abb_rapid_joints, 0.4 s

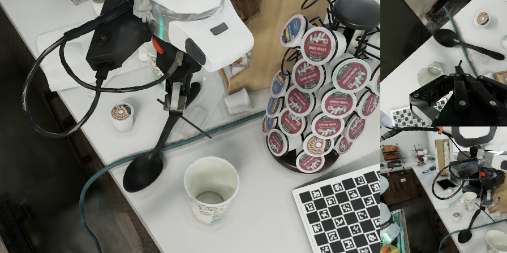R joints -35 5 -2 -109 0 111 5, 448 -343 209, -7 3 -100, 68 73 -3, 2. Camera 242 -663 719, 33 46 -83, 81 -59 -1
MoveAbsJ [-35.4,4.9,-1.9,-109.3,-0.5,110.6,5.3], vmax, fine, tool0;
g_MoveTo 2.0;

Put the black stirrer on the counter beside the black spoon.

MoveAbsJ [-31.9,-7.8,1.9,-129.2,-5.6,125.8,22.9], vmax, fine, tool0;
g_MoveTo 0.3;
